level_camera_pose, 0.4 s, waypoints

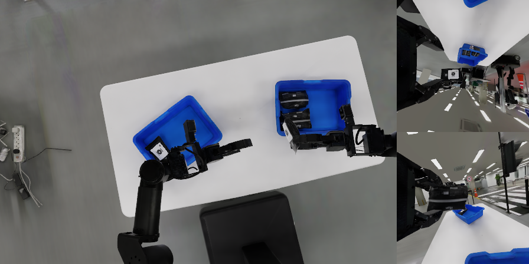R 321 941 32, -98 21 -3, 21 95 -21, 67. L 164 951 23, 91 33 23, 29 -93 20, 88. Camera 1233, 0 100 7, 100 0 0
R580735258402521497521595479067 L541738256591533523529407520088

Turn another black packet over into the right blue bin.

R592746269416548524535583456048 L519749254569567527559426533088
